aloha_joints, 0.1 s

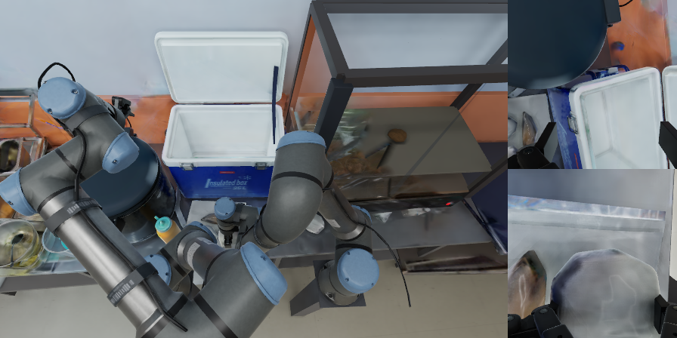R joints -13 -124 -130 -16 90 167, 227 103 67, 0 0 -100, -100 1 0, 69. L joints -45 -53 -110 -84 72 -41, 369 371 619, 49 4 -87, 87 -16 48, 88. Camera -164 24 1234, 54 -3 -84, -3 -100 2
[-0.786, -0.918, -1.926, -1.466, 1.256, -0.715, 1.00, -0.221, -2.170, -2.265, -0.280, 1.564, 2.921, 0.79]

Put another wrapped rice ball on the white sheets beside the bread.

[-0.786, -0.918, -1.926, -1.466, 1.256, -0.715, 1.00, -0.219, -2.172, -2.259, -0.282, 1.565, 2.923, 0.79]
